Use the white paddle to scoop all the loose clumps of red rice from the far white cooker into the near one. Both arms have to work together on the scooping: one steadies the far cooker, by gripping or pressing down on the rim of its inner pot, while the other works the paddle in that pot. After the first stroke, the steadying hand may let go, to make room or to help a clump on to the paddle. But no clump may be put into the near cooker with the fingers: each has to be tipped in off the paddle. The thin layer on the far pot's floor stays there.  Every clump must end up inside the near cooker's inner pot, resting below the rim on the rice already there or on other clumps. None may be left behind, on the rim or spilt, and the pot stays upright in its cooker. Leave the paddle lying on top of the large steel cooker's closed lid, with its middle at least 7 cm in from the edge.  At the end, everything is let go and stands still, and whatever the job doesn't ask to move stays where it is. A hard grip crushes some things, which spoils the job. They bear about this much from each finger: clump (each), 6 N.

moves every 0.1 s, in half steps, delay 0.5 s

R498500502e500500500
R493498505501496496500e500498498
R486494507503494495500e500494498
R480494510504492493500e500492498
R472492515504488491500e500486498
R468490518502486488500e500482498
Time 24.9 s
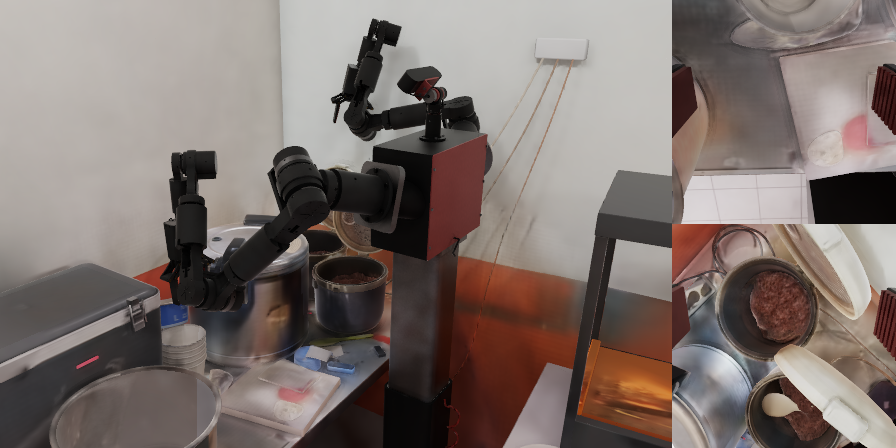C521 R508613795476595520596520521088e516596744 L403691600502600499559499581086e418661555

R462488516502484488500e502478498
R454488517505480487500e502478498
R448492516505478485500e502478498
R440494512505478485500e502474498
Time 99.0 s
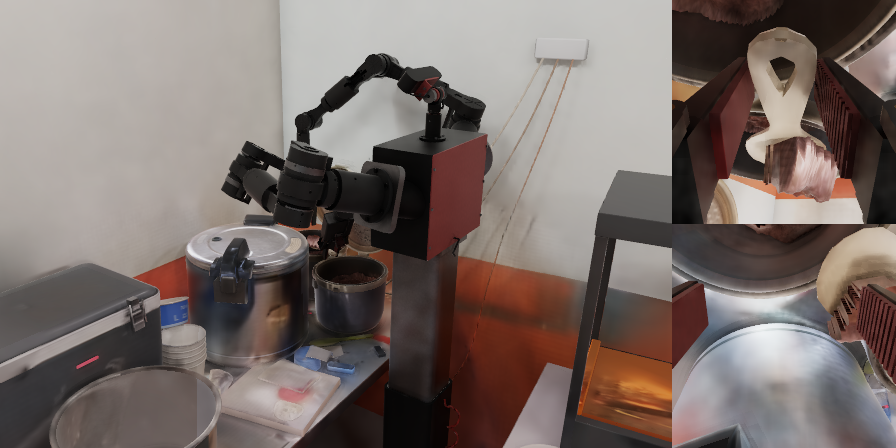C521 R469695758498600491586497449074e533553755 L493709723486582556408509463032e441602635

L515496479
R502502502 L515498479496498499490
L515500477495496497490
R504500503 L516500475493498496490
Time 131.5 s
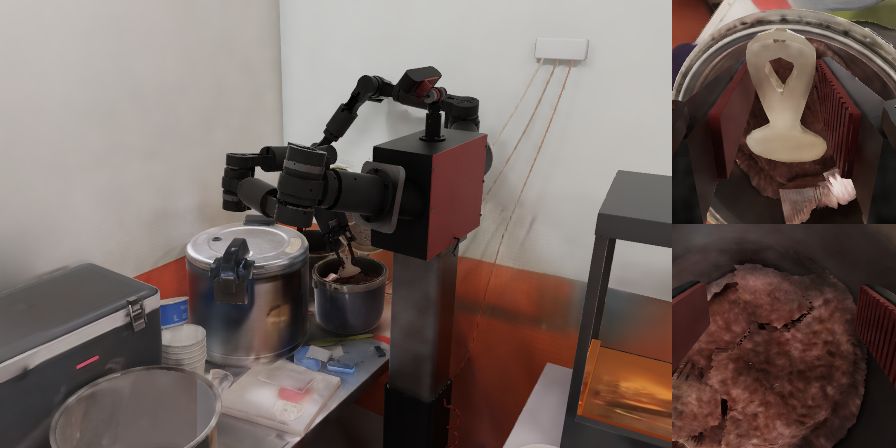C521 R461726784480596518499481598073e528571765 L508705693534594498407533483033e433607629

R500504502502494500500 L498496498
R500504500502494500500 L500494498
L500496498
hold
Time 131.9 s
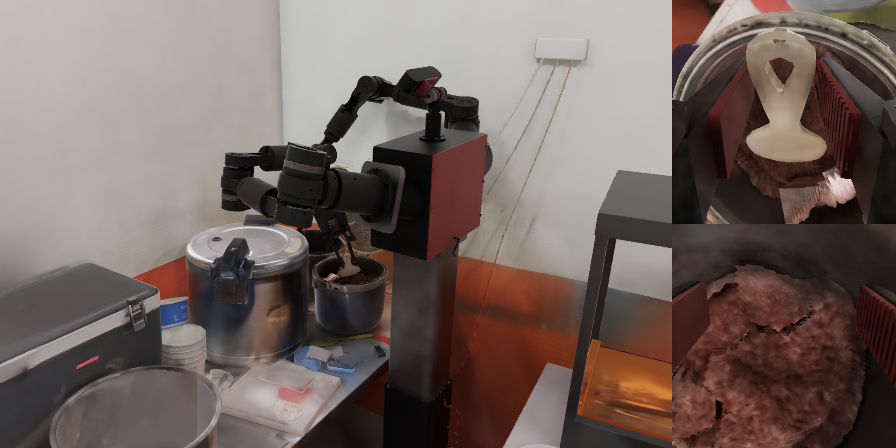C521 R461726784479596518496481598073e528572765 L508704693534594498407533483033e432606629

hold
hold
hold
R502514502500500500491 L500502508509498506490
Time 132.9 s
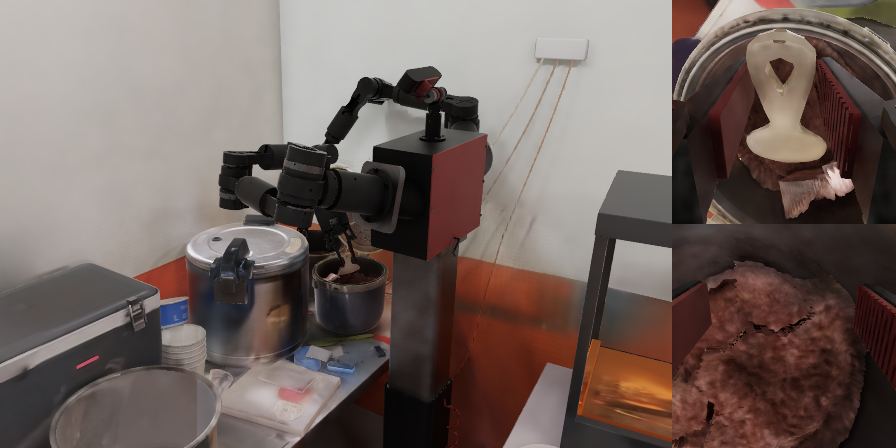C521 R461729784478596518492480598068e528573766 L508703694532595503407532482033e431605628

R502524502 L500506520527496516490
R502524500 L494508521527496516490e502508500
R502520500 L487510522522496513490e502520500
R500516500 L490510518516496510490
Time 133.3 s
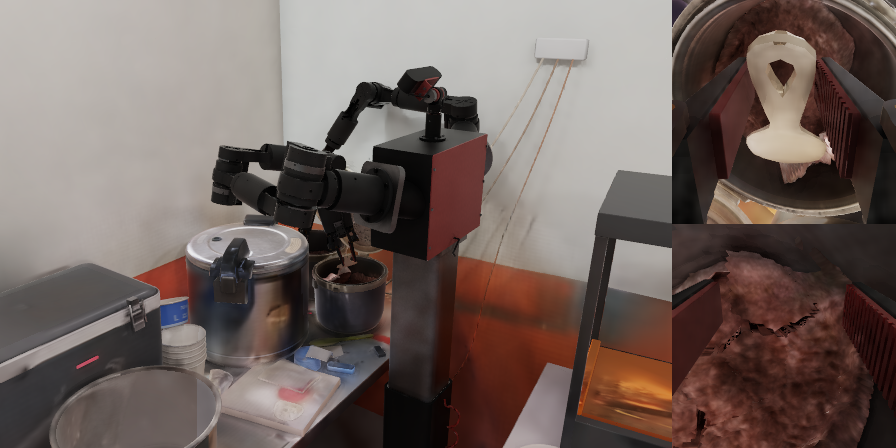C521 R462734785478596518492480598062e527577767 L508704697524595518405527483032e429602627

R500512500 L487510514512494509490
R498510500 L482510517512492509490
R500510500 L482510519512492509490
R500510498 L482510517511492508490
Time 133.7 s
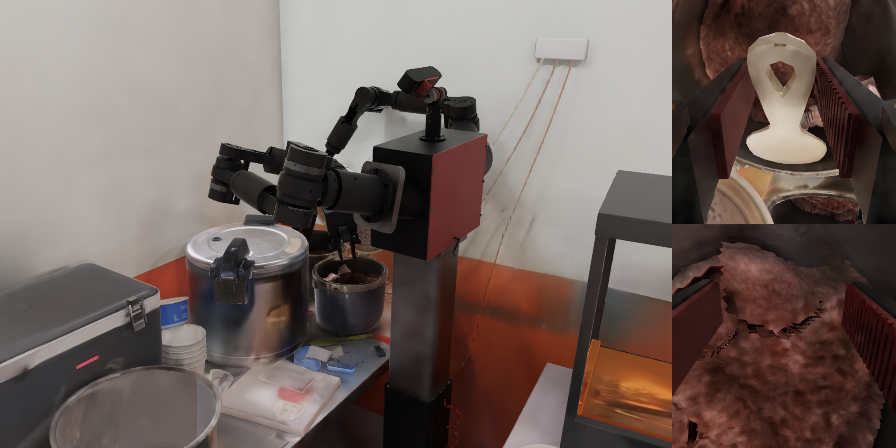C521 R463738786478596518492479597062e526581767 L507705702513593536404520483032e429601627

R500506500 L490508508507496506490
R498506500 L492508509507498504490e500524498
R498506500 L487508512507496504490e500528498
R500508500 L485508511507494506490
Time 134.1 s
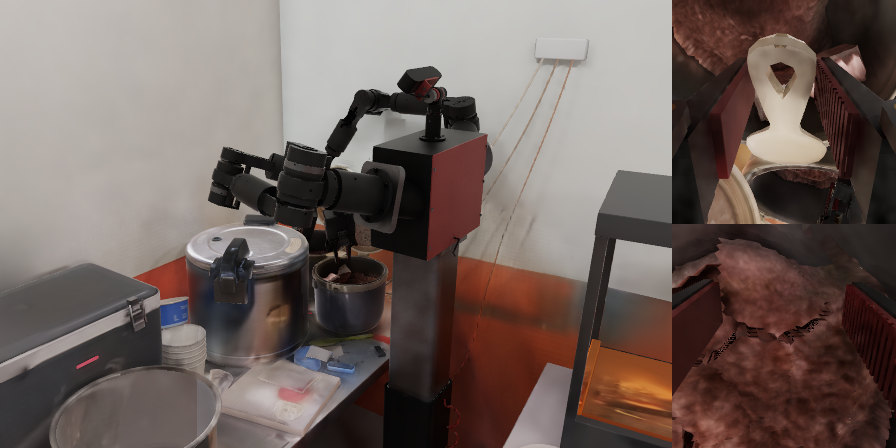C521 R463741786478596518491479597062e525583767 L503706707505589546404516478032e430603627

R500506500 L490508510507494506490
R500506500 L490508510507496504490
R498506500 L490506508507496504490
R498504498 L492504507505496503490
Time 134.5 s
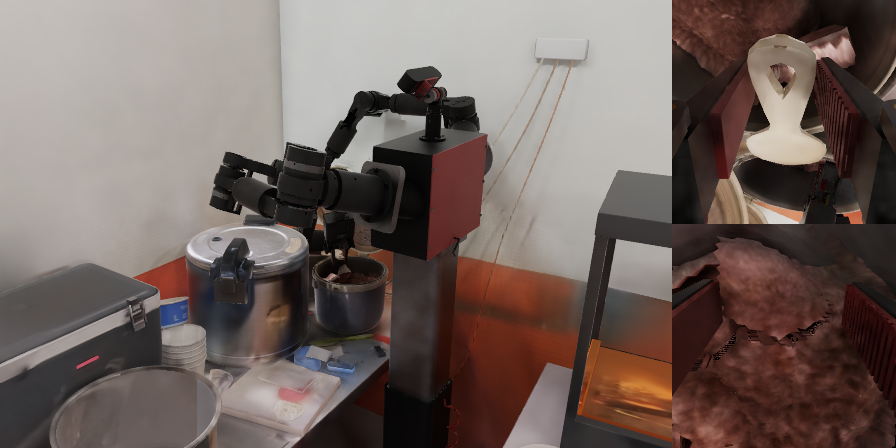C521 R463742786478596518491479597062e525585767 L499708709499586551404513475032e431607628

R498504498 L495504505504498503490
R500504500 L494506507504496503490
L492506507504496503490
R500502500 L495504505504498503490
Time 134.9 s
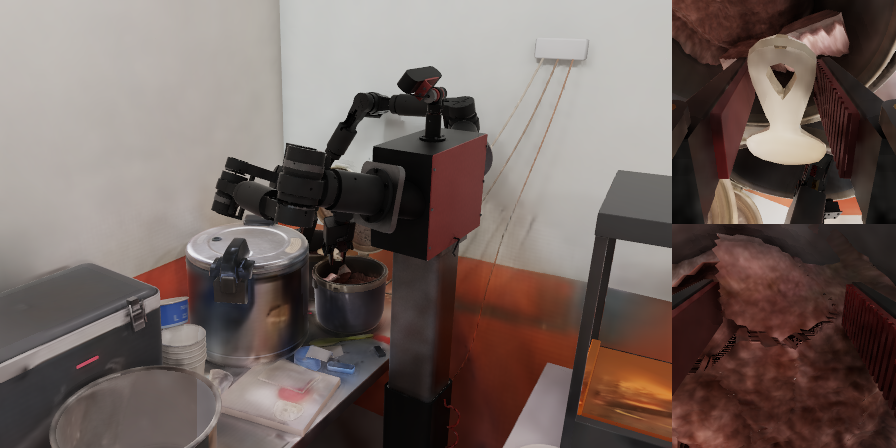C521 R463744786478596518491479597062e525586767 L497709712494583556405512471032e432610628

R498504500 L495502505e503518496
L495502505504498503490e503518496
R500504500 L495504503
L497504504504498503490
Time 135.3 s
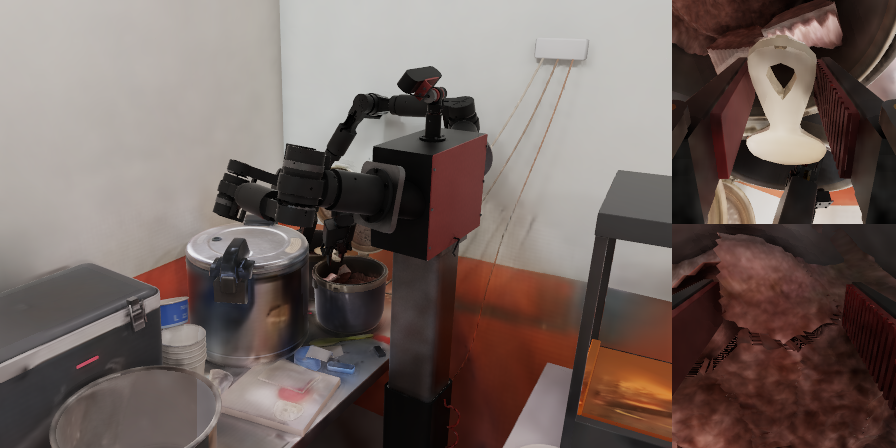C521 R463744786478596518491479597062e525586767 L496710713491581558405511470032e433612628

L495502503
R500502500 L498502502
L497502504502498500490
L497502504
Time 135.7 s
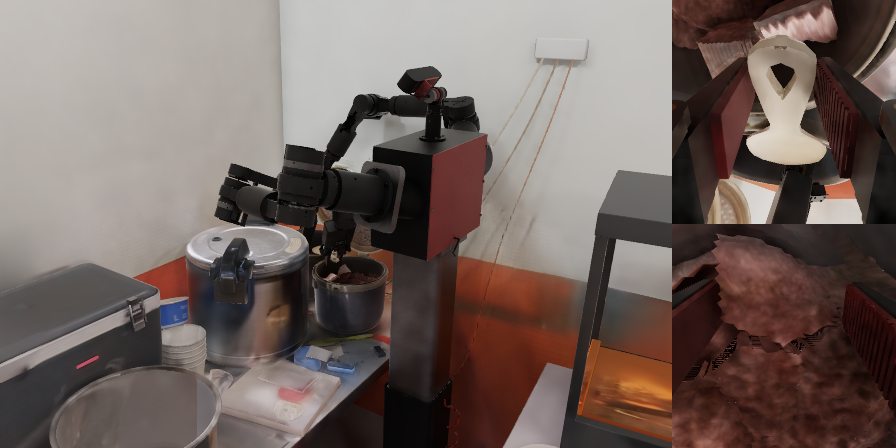C521 R462745786478596518491479597062e525587767 L495711714489580559406510468032e433615628

R500502500 L495502503502498502490
L495502503
R500502500 L497502504504498501490
R500502500 L497502504
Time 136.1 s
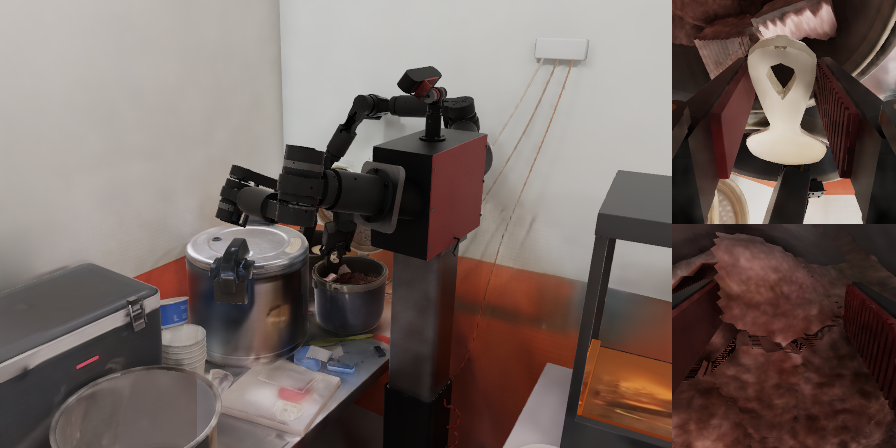C521 R463745786478596518491479597062e525587767 L494711715487578561406510467032e434616629

R500502500 L498502502
R500504500 L497502504502498502490
hold
Le500510498
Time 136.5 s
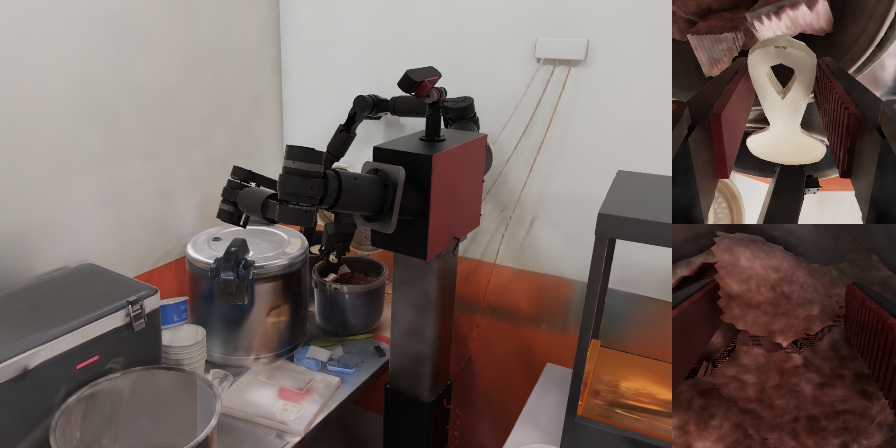C521 R463746786478596518491479597062e525588767 L493711715486577562406510466032e435616629

Le497510495
hold
hold
hold
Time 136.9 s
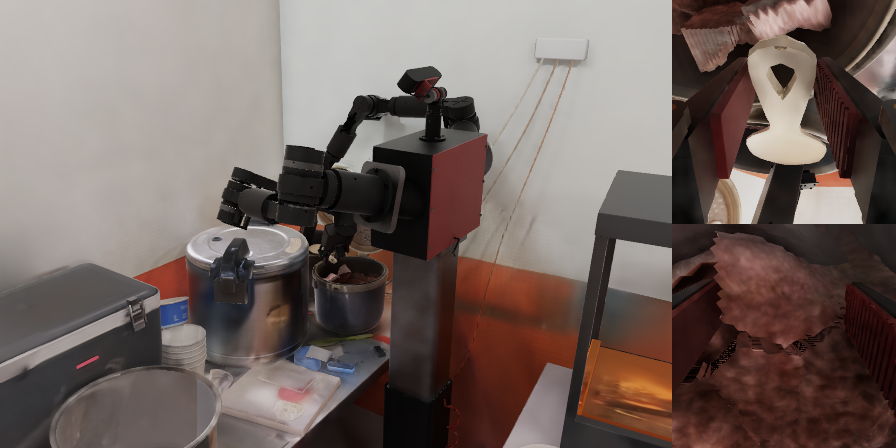C521 R463746786478596518491479597062e525588767 L493712716484576563407509465032e435617629

hold
R499498494496500497500
R501498488495500495500
R502500488495500495500
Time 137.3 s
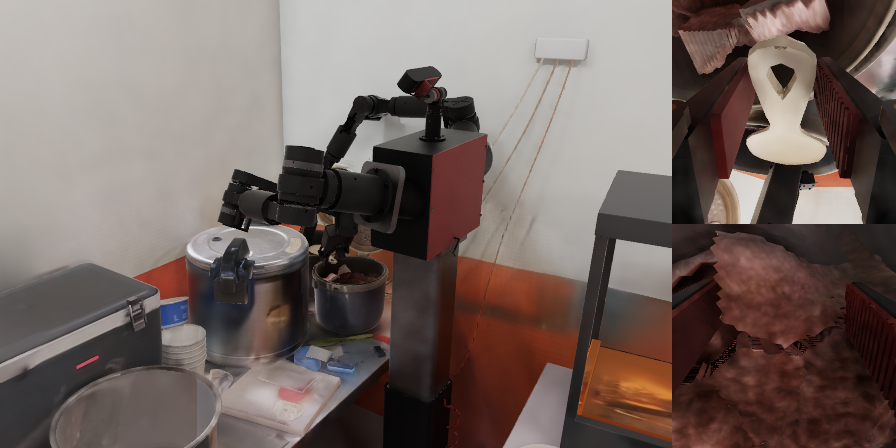C521 R463746786478596518491479597062e525588767 L492712716484576562407509465032e435619629

R502500492497500495500
R500500492497502495500
R500500490496500497500
R502500492496500497500
R501500494
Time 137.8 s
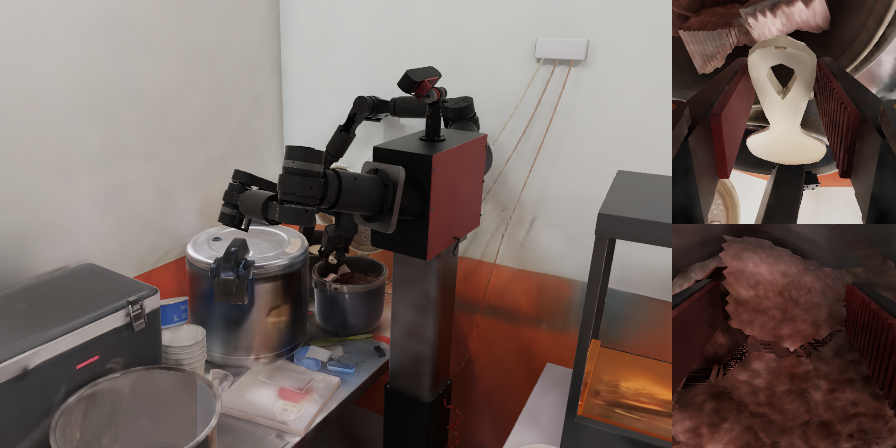C521 R462746784480597516490482598062e525589768 L492712716484576562407509465032e435619629

R501500496496500497500
R501500494
R501498496498502498500
R501498496
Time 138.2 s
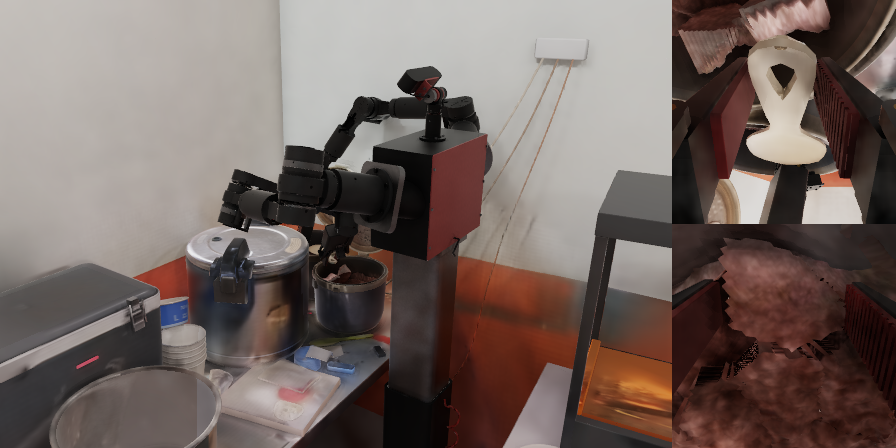C521 R463746782483598514490484598062e525589768 L492712716484576562407509465032e435619629

R499500496498500498500
R499500494
R499500494496500497500
R501500494
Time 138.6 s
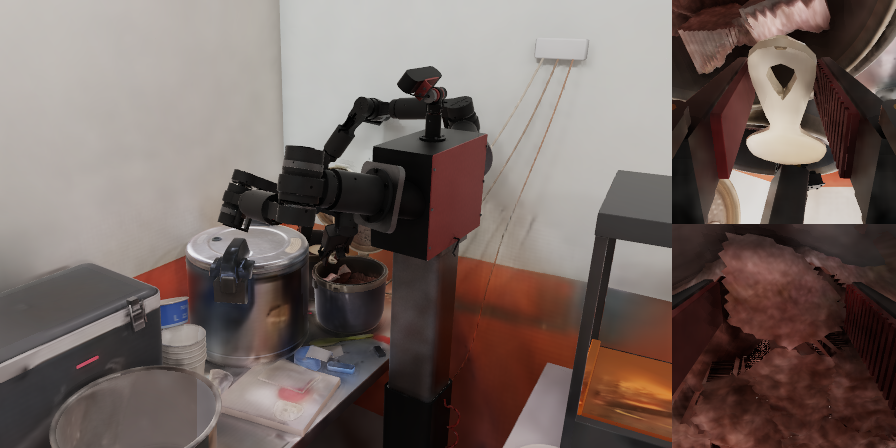C521 R463746781485598512489486598062e525590769 L492712716484576562407509465032e435619629

R501500496
R501500494498500498500
R501500494496500497500
R499498496
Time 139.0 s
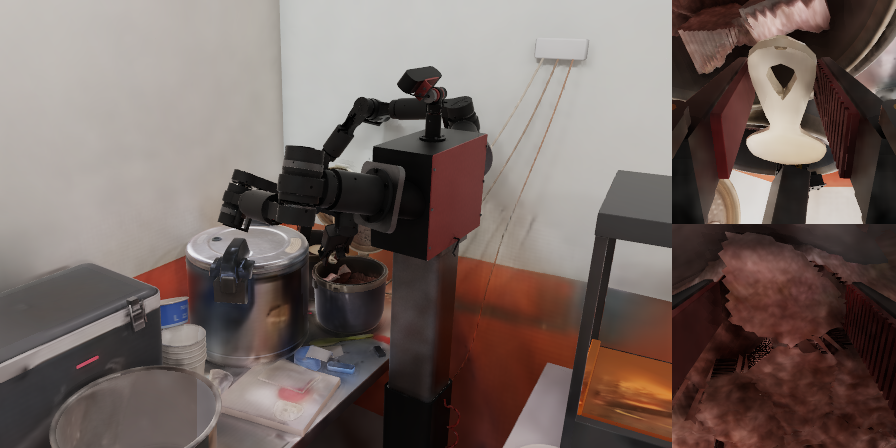C521 R463746781486598511489487599062e525590769 L492712716484576562407509465032e435619629

hold
hold
hold
hold
